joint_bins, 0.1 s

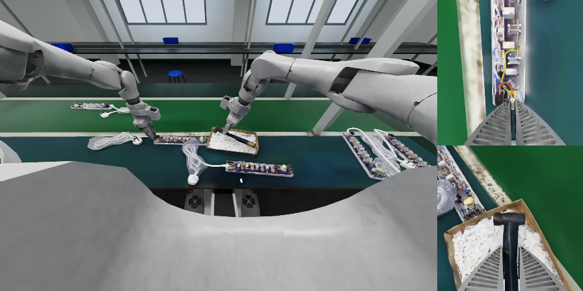R joints -7 -31 -82 -85 74 -70 6, 329 -20 70, 20 28 -94, 82 -57 0, 25. L joints -20 46 143 -62 -33 0 -59, 311 422 38, 0 0 -100, -100 4 0, 5. Base. Head 0 48. Camera -236 26 568, 67 0 -74, 0 -100 0

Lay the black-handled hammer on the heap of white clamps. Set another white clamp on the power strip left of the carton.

128 128 128 128 128 129 128 0 128 128 128 128 128 128 128 1 128 128 128 128 128
